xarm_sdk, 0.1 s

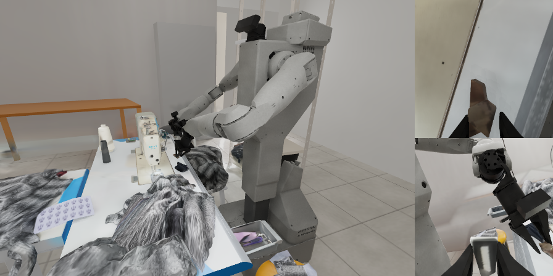R 407 -260 152, -13 98 15, 94 17 -29, 22. L 478 -110 40, 32 -33 -89, -93 -31 -21, 27. Camera 684 955 537, -32 -88 -34, -94 34 0
right.set_servo_cartesian([406.8, -259.9, 151.6, -63.5, -70.8, -17.6])
right.set_gripper_position(206)
left.set_servo_cartesian([477.9, -110.4, 40.5, -166.5, -24.0, -77.0])
left.set_gripper_position(259)

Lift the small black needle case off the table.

right.set_servo_cartesian([402.9, -254.7, 155.0, -56.6, -67.8, -24.6])
right.set_gripper_position(0)
left.set_servo_cartesian([482.9, -117.7, 32.6, -166.4, -24.2, -77.0])
left.set_gripper_position(0)
